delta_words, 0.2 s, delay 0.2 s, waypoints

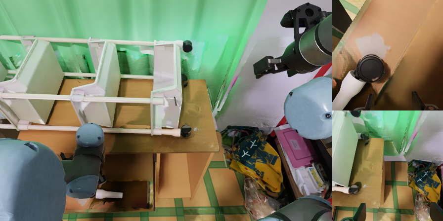R 309 436 460, -4 89 46, 100 -1 10, 88. L -234 878 342, -15 99 1, -58 -10 81, 55. Camera 847, 4 80 60, 100 -4 0

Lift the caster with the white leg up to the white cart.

L right 80 down 1 near 55 tipnear 6 cw 36 tipright 1 close 1
